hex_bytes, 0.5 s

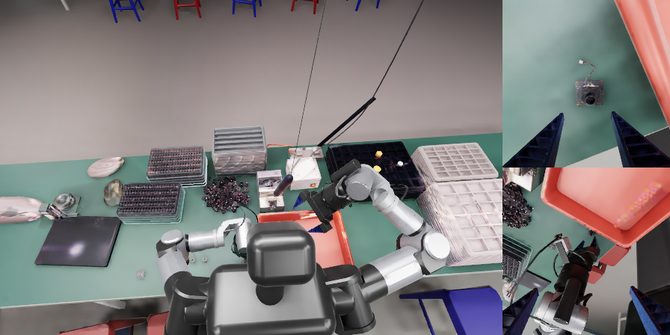R 179 953 406, -49 87 -3, 49 25 -83, 99. L -50 1262 344, 0 100 -1, 90 0 -43, 55. Camera 1315, -1 83 56, 100 2 0

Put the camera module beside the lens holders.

80080080080080080006F8188368087FB80781C764
